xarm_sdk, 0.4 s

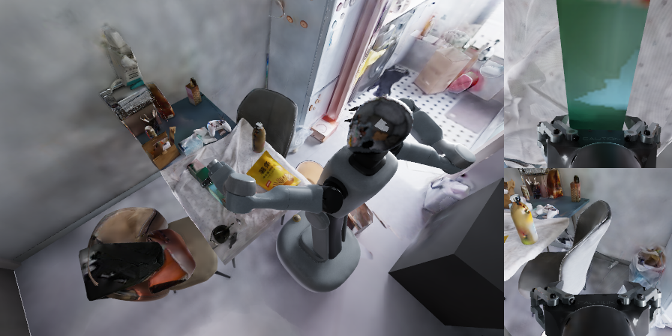R 300 -448 219, 76 31 -57, 38 -93 1, 101. L 562 426 52, 48 4 -88, -10 100 -1, 92. Camera -98 659 1201, 41 -35 -84, -65 -76 0
right.set_servo_cartesian([299.6, -448.3, 218.7, 179.1, -55.1, 23.1])
right.set_gripper_position(850)
left.set_servo_cartesian([561.7, 425.7, 51.8, -179.5, 28.5, -174.3])
left.set_gripper_position(772)

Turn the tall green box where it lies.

left.set_servo_cartesian([563.1, 424.6, 52.5, -179.4, 28.5, -174.3])
left.set_gripper_position(271)
